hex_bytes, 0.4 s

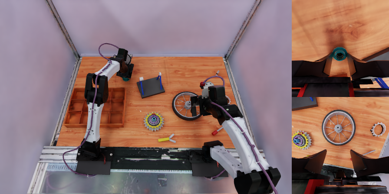R 275 786 391, -13 78 61, 98 2 18, 87. L -156 918 719, 12 88 46, 97 0 -24, 54. Camera 936, -2 86 51, 100 2 0

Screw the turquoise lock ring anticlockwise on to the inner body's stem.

8BA6AA80F9E38FA8F103189B88A60C7517DE7A5DC5
